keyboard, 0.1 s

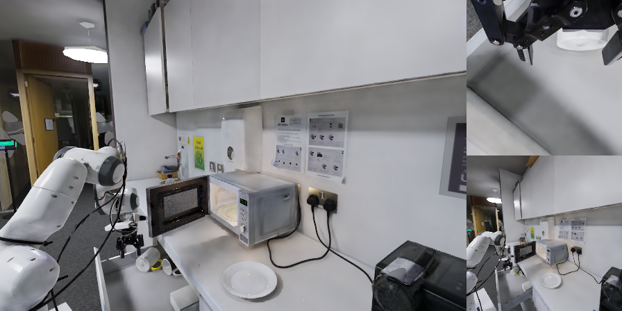R -517 655 1049, 12 92 -38, 95 -21 -22, 88. Camera 548, 0 14 99, 100 1 0

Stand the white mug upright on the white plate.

> d1 w1 i1
